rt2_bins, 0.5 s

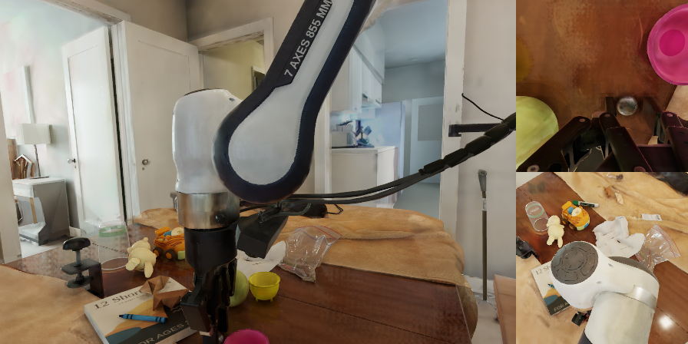R 489 285 16, 0 -1 -100, -35 94 -1, 34. Camera 200 554 297, 60 -80 -11, -80 -60 -3

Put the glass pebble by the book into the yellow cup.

0 128 128 128 128 128 128 160
